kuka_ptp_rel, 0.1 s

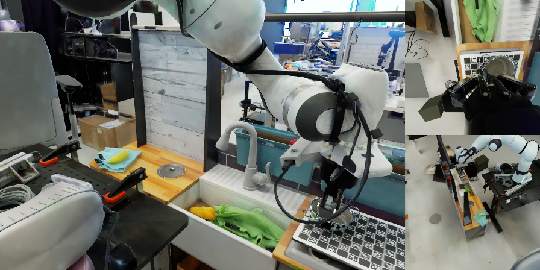R joints -40 71 -1 -62 2 134 48, 571 -483 75, 1 1 -100, 100 1 1, 8. Camera 18 -554 497, 73 56 -40, 61 -80 0

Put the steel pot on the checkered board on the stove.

PTP_REL {A1 0.01, A2 0.08, A3 0.00, A4 0.15, A5 -0.06, A6 -0.14, A7 0.12}
GRIP(0.3)
